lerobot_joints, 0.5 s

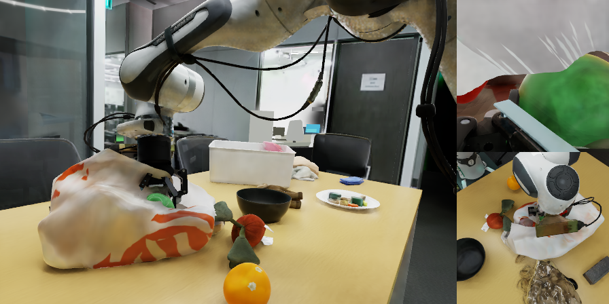R joints 4 28 1 -94 11 106 -150, 591 100 81, -32 17 -93, -49 -87 1, 77. Camera 95 475 317, 62 -77 -14, -77 -64 7
{"j1.pos": 4.0, "j2.pos": 28.5, "j3.pos": 1.3, "j4.pos": -93.9, "j5.pos": 10.7, "j6.pos": 105.8, "j7.pos": -149.7, "grip.pos": 87}

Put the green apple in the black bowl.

{"j1.pos": 2.2, "j2.pos": 19.7, "j3.pos": -0.5, "j4.pos": -88.6, "j5.pos": 3.7, "j6.pos": 102.2, "j7.pos": -125.0, "grip.pos": 42}
